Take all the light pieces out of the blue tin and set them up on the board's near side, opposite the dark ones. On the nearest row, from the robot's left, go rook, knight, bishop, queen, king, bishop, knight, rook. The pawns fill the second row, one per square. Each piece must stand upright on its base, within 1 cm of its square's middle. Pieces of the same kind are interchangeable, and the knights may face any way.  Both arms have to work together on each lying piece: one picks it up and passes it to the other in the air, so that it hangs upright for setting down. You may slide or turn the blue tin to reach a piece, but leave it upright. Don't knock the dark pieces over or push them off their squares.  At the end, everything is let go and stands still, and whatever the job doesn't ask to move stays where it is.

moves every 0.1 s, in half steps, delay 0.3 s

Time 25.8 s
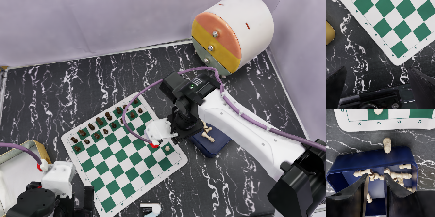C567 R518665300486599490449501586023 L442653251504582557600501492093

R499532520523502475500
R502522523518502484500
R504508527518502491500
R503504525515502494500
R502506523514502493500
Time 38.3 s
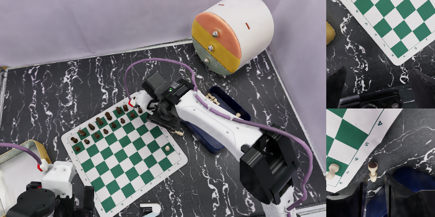C567 R506680310483598510538498593026 L442653251504582557600501492093

R508518484495498493500
R506522487497498495500
R503522490
R498526496500498500500
R493530502
R496528502
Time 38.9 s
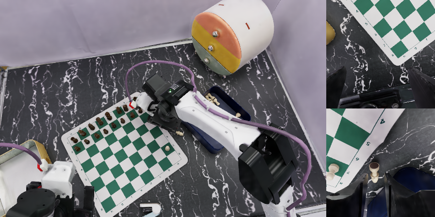C567 R507682309484598508538499593026 L442653251504582557600501492093

R497522500500500500500
R497512500
R497504500
hold
R496498502
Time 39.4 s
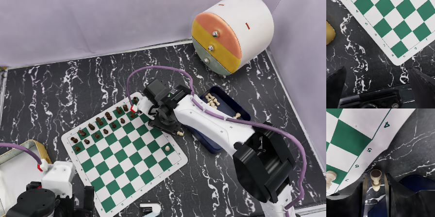C567 R508687308485599507537499593026 L442653251504582557600501492093

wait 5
R497498500502500501473
R497498500502500501473
R499498502502500501483
R501498498500500500485
R501498498500500500485
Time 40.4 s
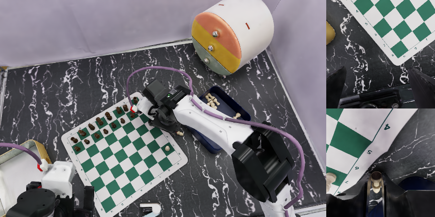C567 R507687308485599507537499593016 L442653251504582557600501492093

R503498500500500500485
R503490497500500497490 L511496509506500499460
R505482494498500496490 L523494519511502499460
R510452490495500493490 L552486540525504497465
R514422486492500491490 L576478562537506496491
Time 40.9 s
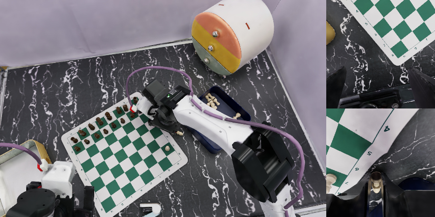C567 R507687308484598507537499593015 L442653251504582557600501492088

R511392493490510497490 L597476574547508497494
R509378495489522501490 L606470585552510496500
R515396491480546509490 L612468584555510496500
R519418487470566517490 L615462584556508494500
R529444490462584518490 L616458582556508494500
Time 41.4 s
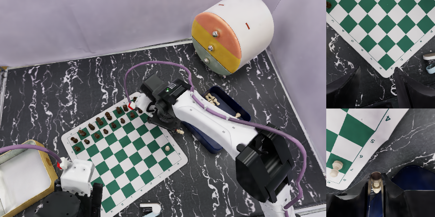C567 R507679308486599505539501592015 L454652256511574567598502481051

R532454495458594520490 L619456579558508496500
R530452498456596519490 L617456578559508497500
R524450499455594517490 L615452574559508497500
R524450496452592515490 L614450573560508500500
R525450495450592513490 L613446570560506500500
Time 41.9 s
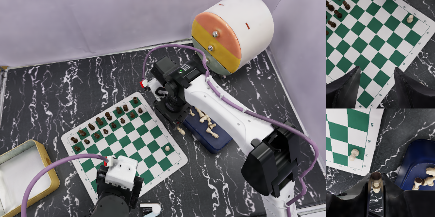C567 R510670307479598495571519568015 L477650268521554582595509470051

R527452496448590509490 L613444567560506500500
R528454494445590507490 L617436565561506498500
R532460493448580504490 L619428566561506495500
R532466493449572502490 L617426565559506494500
R529474493463552501490 L596450566545504493500
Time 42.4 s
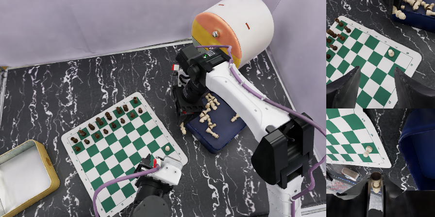C567 R515665308467593485593535514015 L498652278527533591590524464051

R525480492473534501490 L572476567531502494500
R516484490483518502490 L548488568518502494500
R510482490489510501490 L535492570512502495500
R508480491493506502490 L521492566509500495500
R510482490493506502490 L517492558508500494500
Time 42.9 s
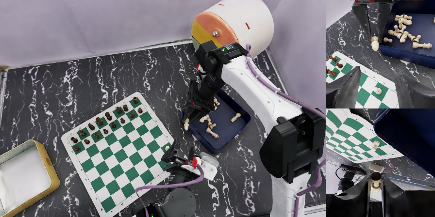C567 R519663309460589478590534474015 L517652289531513594587535466051

R509482492494504501490 L515492538507502495500
R511482493494504501490 L514488527505502494500
R509482495 L514482517505502494500
R507484498 L515476513506502492500
R503486500 L515478510506502492500
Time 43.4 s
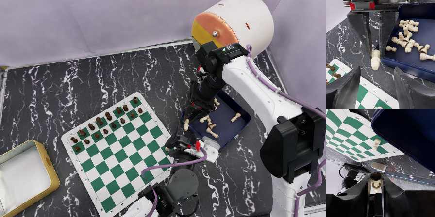C567 R519663309460589477590533471015 L518656299529512595588536468051

R499488502 L514480509505502494500
R497488503 L512482507505502494500
R497490503 L512482507505500494500
R497490503 L509484508504500495500
R497492503 L506488505
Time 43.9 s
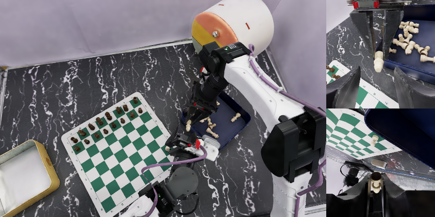C567 R520662308460588474589532468015 L519656299530511595588536468051

R497496503 L503494503
hold
hold
hold
hold
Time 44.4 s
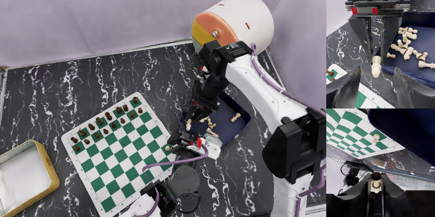C567 R520661308459588476589533469015 L520653301530509595589534468051

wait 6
L500504503500502500500
L502504507501504498500
L500506510
L497506513
L497500510
L501496506
L502494501
L502494501
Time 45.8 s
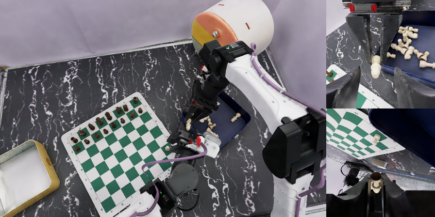C567 R520661308459588476589533469015 L520655302531509595588535468050

L502494501
L502496501
hold
hold
L500500500498500499482
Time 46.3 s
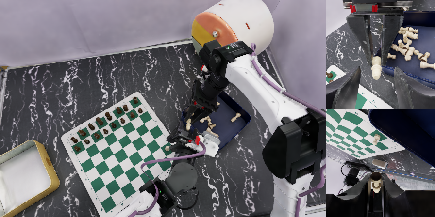C567 R520661308459588476589533469015 L520655302532509594588534467050

L498500499498500499482
L498502499497500500486
hold
hold
hold
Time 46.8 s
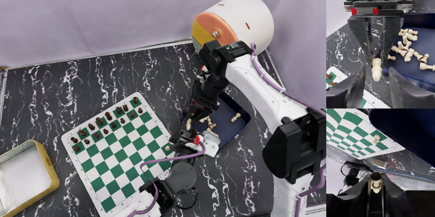C567 R520661308459588476589533469015 L520654302532508594588534467035

L498502499499500502466
L498500499500500500466
L500498500500500500478
L501498498498500499487
L501498498500500500487
L501498498500500500487
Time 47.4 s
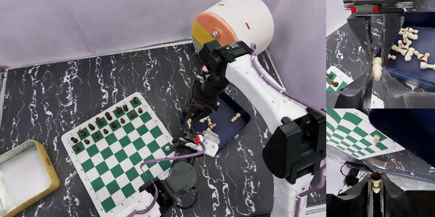C567 R520661308459588476589533469015 L520655303532509594588534467014

R500500500500500500518
R500500500500500500518
R500502500500500500517
L501496498
L500494500
L500494500
L500492500
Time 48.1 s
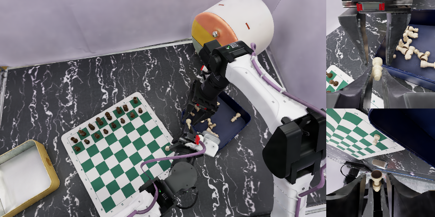C567 R520661308459588476589533469032 L520655302532510594588535467014

R504496501499498502500 L500488487
R512490502 L499486473
R519486515509484505500 L485500446482500503490
R527482527520472511500 L465518422464500509490
R533492542537452518500 L435550400431498518490
R536510548549436522500 L408582391404496525490
R534524546558426521490 L398602388389496528490
R529528553565422522490 L395608385381496529490
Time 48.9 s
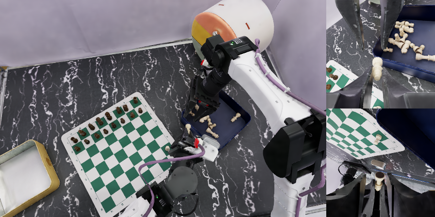C567 R522657312457588482590540480032 L518653295533519592587531462014

R528528554569422520492 L400592392381496529490
R531522551570422519500 L404574390385498527490
R532510552573422518500 L428554420406498516490
R530496555579422518500 L450548451427498507490
R527488558581424518500 L464572468447498508490
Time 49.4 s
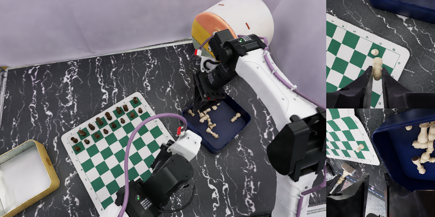C567 R528662318453588490584548525022 L505661283528567569586515450014

R526488557584424514500 L469596477460498511490
R524490559584424512500 L475596474471500513490
R524492559585426510500 L478586474479500513490
R521496559582432508500 L481566476484500510490
R521498556577438507500 L486548486489500507490
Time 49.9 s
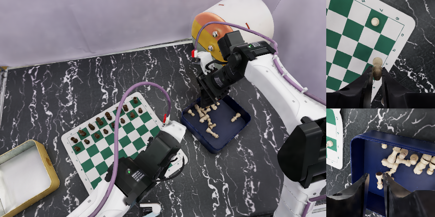C567 R534665325448585503560535572022 L497667279525586544587500451014

R514510545560456505500 L488538490492500506490
R511522534543470504500 L489534491492500506490
R506528518525482505500 L488534490492500506490
R503526505513490503500 L488534490492500506490
R501512506509492505500 L488532490492500506490
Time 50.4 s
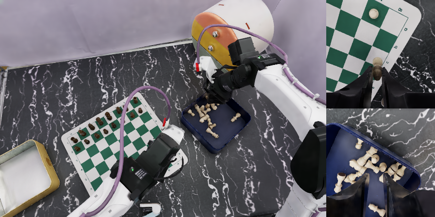C567 R539669332443581514531505595022 L496672277523589540587499450014

R501504506507494504500 L489522494495500506490
R499496507507496504500 L494510498
R501496506506496505500
R499498504505496504500
R500498503505496504500
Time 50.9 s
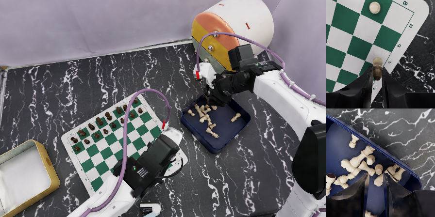C567 R540674332442580515526501596022 L495676276521591537587500450014

hold
hold
R499496502
R499494502
R499494502
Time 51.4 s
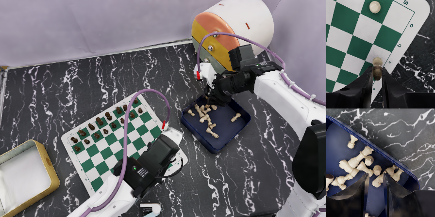C567 R540674332441579516525499597022 L495677276521591537587500450014

R500496500
R500496500
R502504501 L500496497501500496490
R502510504503502500500 L498494496504500493490
R504520501500502500500 L500494497504500493490
R508526496 L503484503506500492490
R507520498 L513482513508500491490
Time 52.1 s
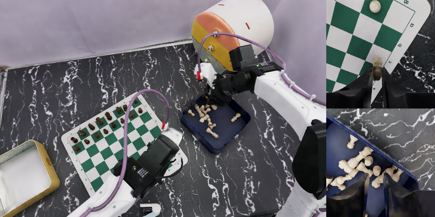C567 R540674333440578516524499597022 L494678275520591536587500450014

R506514499 L514488514508500491490
R502506504 L510500510506500492490
R500504503 L505510504504500495490
R502504501 L503506503
R502504501 L506500505
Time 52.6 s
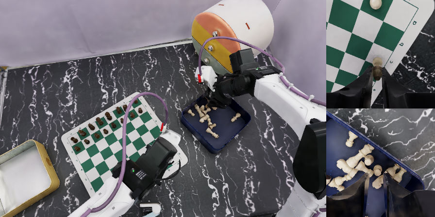C567 R541677332440579516525499597022 L494679275521591537587500451014

R500504500 L508494509
R501504498 L506494508
R500508500 L506494505
R500512503 L506494505
R499522504 L506498505
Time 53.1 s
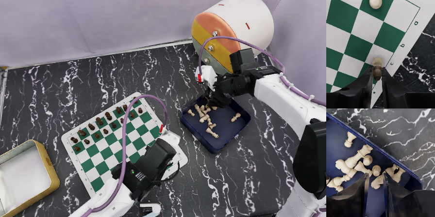C567 R541677332440578517525498597022 L494681274521590537587500451014

R499530504 L508502506
R500536500 L505506504
R502542494 L502512501
R502538491493500499500 L500512500
R502532494493500499500 L498512499
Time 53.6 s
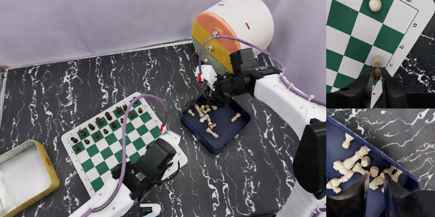C567 R540677333440578518525496597022 L494680275523590538587499451014

R500526497494500498477 L498510499497500500514
R500526497494500498477 L498508499497500500514
R500526497494500498487 L500508497497500500512
R500526497494500498500 L500508497
R500524497 L500508497
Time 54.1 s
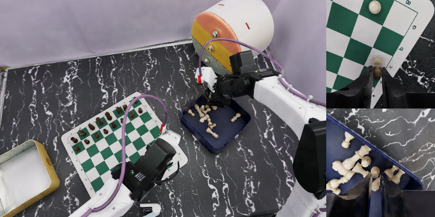C567 R541679333440578518525497597006 L495681275523589539587499451018

R500516497 L500508497
R500514497 L500508497
R501506496494500498500 L497496497497500503500
R502498494494500498500 L497482495496500505500
R503472487490500497500 L489452491495498506500
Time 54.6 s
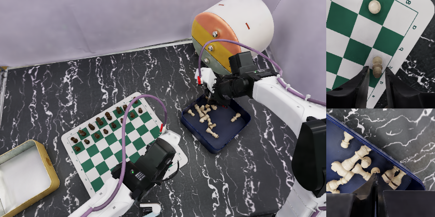C567 R541680333440578517525498597000 L495681275523589538587498451024

R505446481487500497500 L485422487491498508500
R504406485493500496500 L467398486500490503500
R501372493503500500500 L447384482508484499500
R482374475 L404394463514472499500
R467382449506502499500 L374410449517466498500
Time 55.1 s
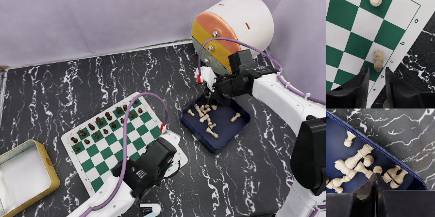C567 R541678332440579514525502597000 L493679274520592534587499451024

R432404429509504502500 L349438428510462503500
R402426417513504503500 L343454420507462504500
R388460400510504503500 L344458419506464505500
R387474405510506503500 L344462416508464506500
R391478408510508503500 L357464422509470505500
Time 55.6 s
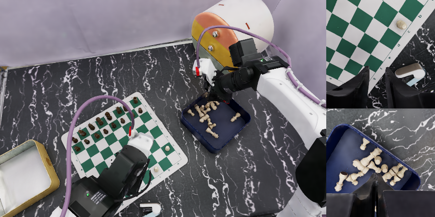C567 R535664327440579514524501597000 L476663266518588544593499464024

R393474413512510505500 L368468428507474504500
R392472414513510506500 L398476448507480504500
R390470413512510507500 L428482464506484502500
R399480425514506509500 L466494475
R407488434514504511500 L486502483
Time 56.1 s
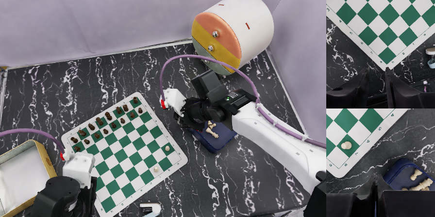C567 R513668304441580509519503598000 L448654254508583555599499487024

R434506461514504511500 L496504486
R454520480514504511500 L496502489
R480524499511506506500 L496502489
R495526503506508502500 L498500490
R498512506504508501500 L496500492
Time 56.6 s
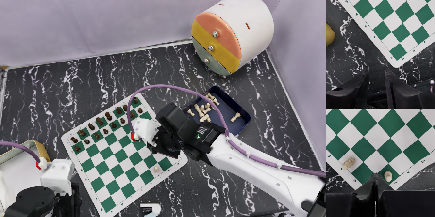C567 R496672286440580507514502599000 L442652252504582558600499493024

R496498505506506502500 L497500495
R492486506507504504500
R492484506507504504500
R493486505507504504500
R495486506507504504500
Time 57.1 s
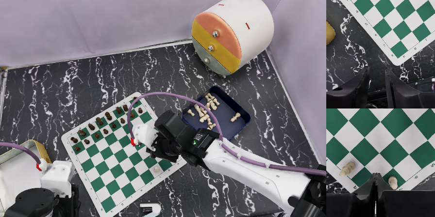C567 R495678285440580507515502599000 L441652251504582557600500492024

R495486503506504502500
R497486503506504502500
R497486503
R497486503
R499484502
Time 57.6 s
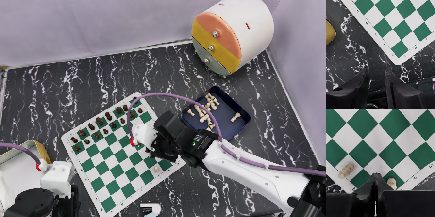C567 R495678286440580510516500599000 L441653251504582557600500492024

R499486502
R500490500
hold
hold
R501504498
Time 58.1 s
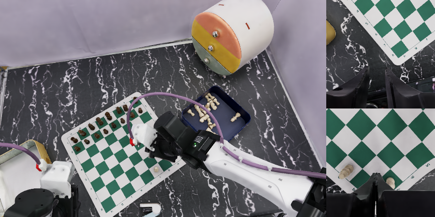C567 R494676286439579512518498598000 L441653251504582557600500492024

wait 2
R504494495497498497540
R509484492494498495540
R519454487492500491540
R524422486490502490540
R534390509495514493540
R550380531500526497537
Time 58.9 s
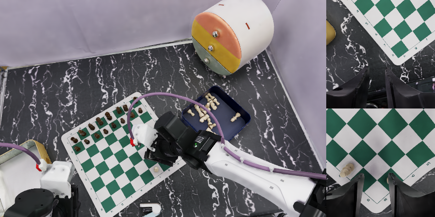C567 R496676285441580511518499598039 L441653251504582557600500492024

R588408554501548496515
R623434577501566493509
R645456585499578494500
R656468584500580497500
R658474578500580500500
